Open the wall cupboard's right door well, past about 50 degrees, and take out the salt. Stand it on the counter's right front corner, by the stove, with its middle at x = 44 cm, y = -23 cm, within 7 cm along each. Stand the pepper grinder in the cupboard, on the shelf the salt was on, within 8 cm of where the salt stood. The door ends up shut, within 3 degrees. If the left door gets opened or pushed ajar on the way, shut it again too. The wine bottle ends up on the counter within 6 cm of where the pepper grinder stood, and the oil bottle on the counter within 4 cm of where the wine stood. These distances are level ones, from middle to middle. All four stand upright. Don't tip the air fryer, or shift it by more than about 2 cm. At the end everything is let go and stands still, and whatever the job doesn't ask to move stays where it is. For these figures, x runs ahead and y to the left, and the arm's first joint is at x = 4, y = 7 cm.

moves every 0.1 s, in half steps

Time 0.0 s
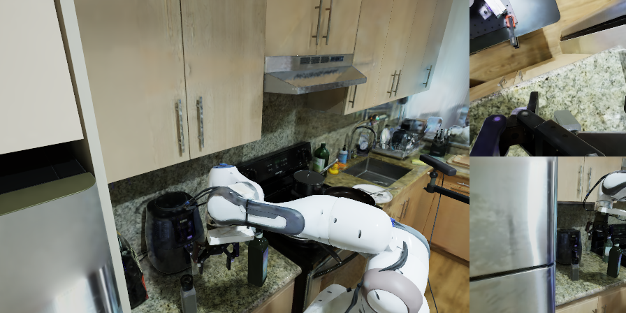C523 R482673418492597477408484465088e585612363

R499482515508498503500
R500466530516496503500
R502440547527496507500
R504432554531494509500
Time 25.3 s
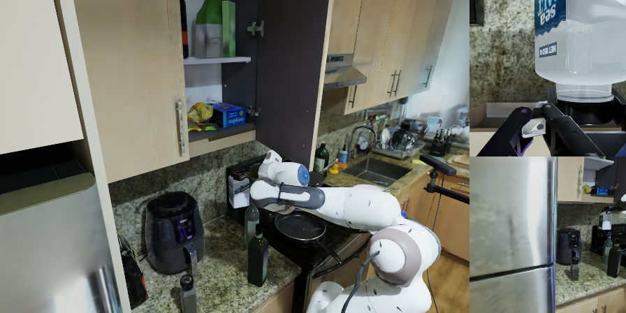C523 R499630518437531571425501434054e599614379

R520550509
R522550510
R524546510
R523546512
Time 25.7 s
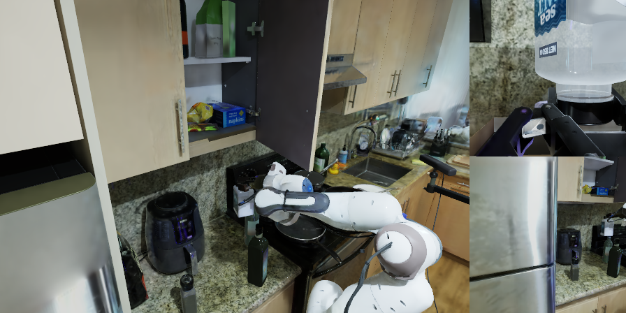C523 R505644520437531571425500434054e607617386

R527546514
R528546516503496503490
R530544517503496503490
R532542518502496505490
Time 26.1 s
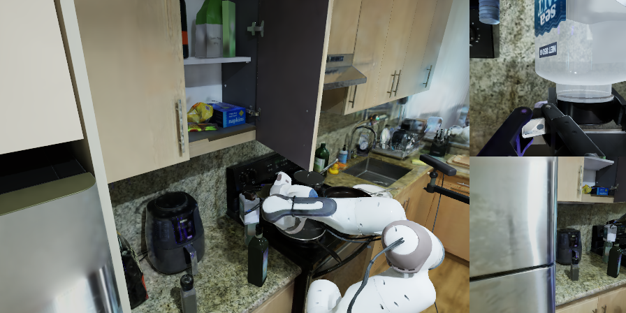C523 R513657524436531570426501433054e615623393

R534540518503496503490
R535542516503494503490
R536542517501494503490
R535542514501494504490
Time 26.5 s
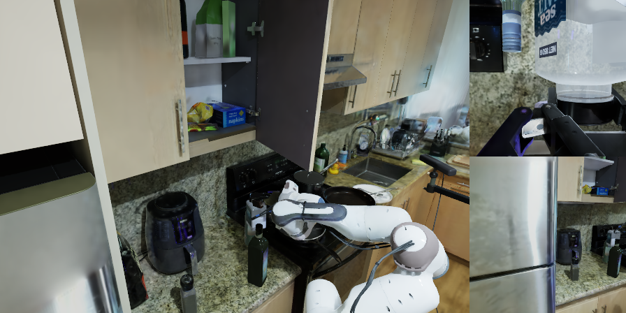C523 R520666527434531569428501431054e623631397

R536542513501494503490
R535542510501494503490
R537546504
R535544502
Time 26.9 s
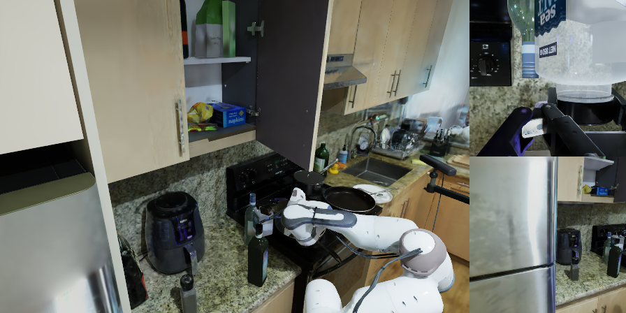C523 R530679529432531567430500429054e631642397

R534548495503496503490
R532548492
R533548490
R532550486
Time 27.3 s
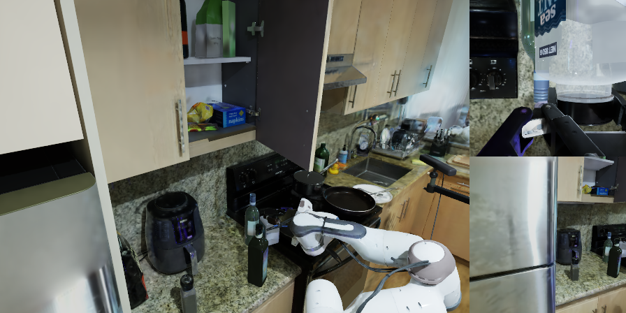C523 R537689527431530566431500428054e637651395

R529550483499496502490
R527550482
R527550482
R524552481
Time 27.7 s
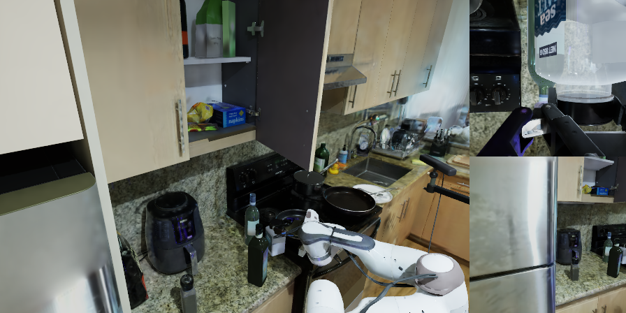C523 R544703523431530565431500427054e641660389

R517552481
R515546486
R507530492
R499524496
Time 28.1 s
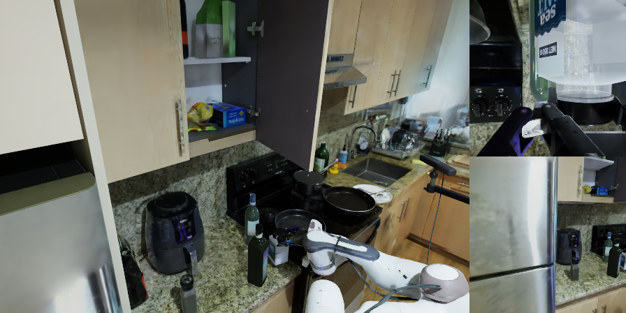C523 R548712520430530565432500427054e643667386

R496520499
R496522499
R496514501
R497510503
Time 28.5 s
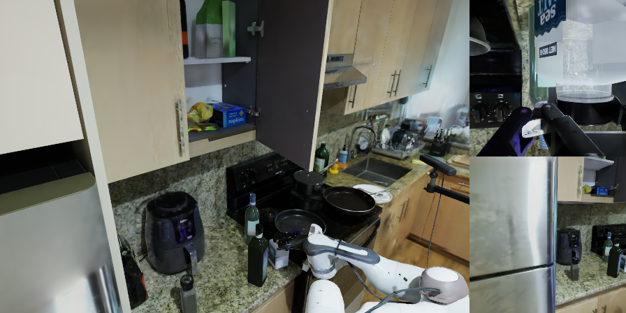C523 R549717520430530565432500427054e643670386

R497508503
R495508502
R492508504
R492508504
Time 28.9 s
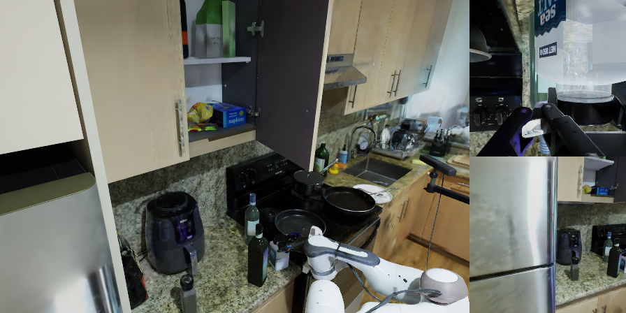C523 R549720519430530565432500427054e644671386

R492502504
R493500502
R493500502
R493500502
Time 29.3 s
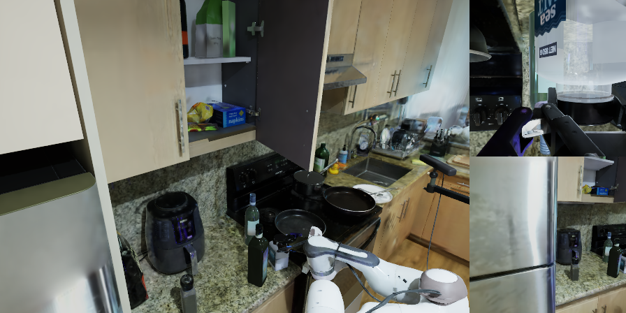C523 R549720520430530565432500427054e644672386

R495500502
hold
hold
hold
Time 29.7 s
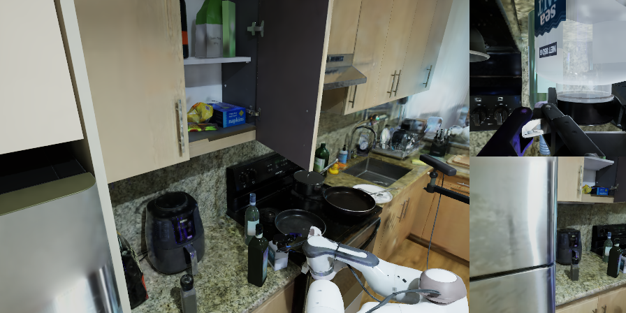C523 R548720520430529565432500427054e644673387

R500500500500500500530
R500500500500500500530
R500500500500500500530
R500500500500500500522
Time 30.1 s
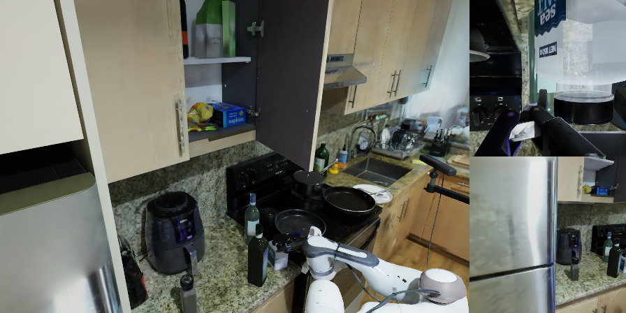C523 R548720520430529565432500427077e644673387

R500500500500500500512
hold
hold
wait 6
R510476491
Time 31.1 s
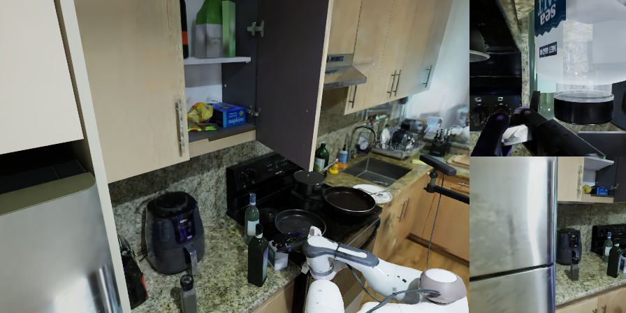C523 R548720520430529565432500427084e644671386

R519452481
R516418478496500494500
R505406480489500488500
R477394498483502483500
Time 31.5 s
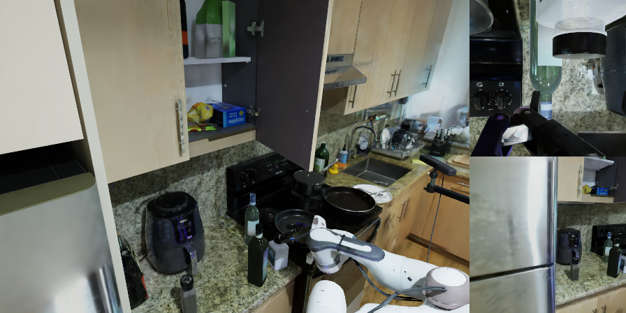C523 R550703517432534565431501427084e639658378

R464394511481504483500
R452400509481506481500
R447408501479508480500
R443432488481512483500
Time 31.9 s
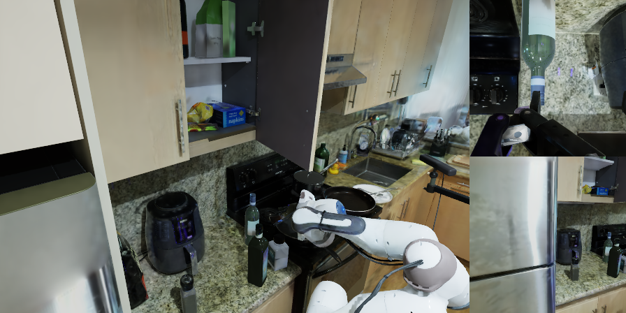C523 R539682519440550562428500430084e622631378

R439448485483512483500
R442472478486514487500
R443480474487514489500
R445492470488516492500
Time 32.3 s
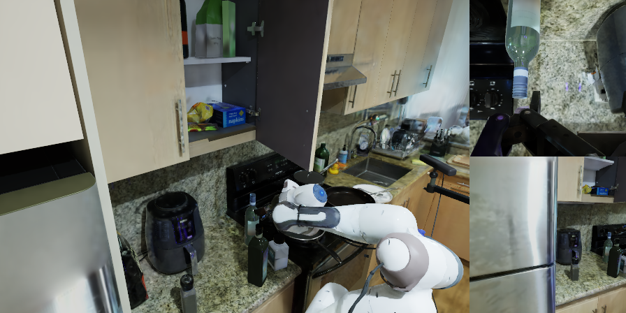C523 R526675515450561562422500437084e603617373

R442498467490514492500
R444506468492514493500
R442510467492516493500
R444514466493516495500
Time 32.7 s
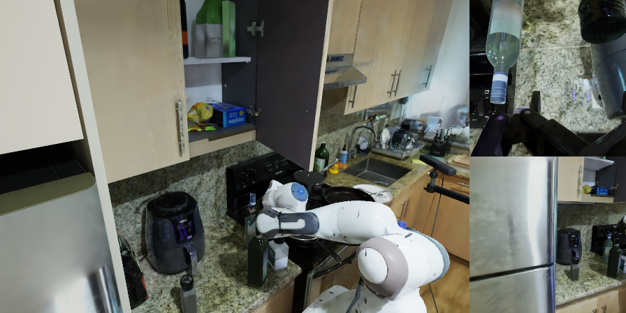C523 R513675508458566563417500445084e590612368

R445514464493516495500
R449518463495516496500
R449520463496516494500
R448524461497516497500
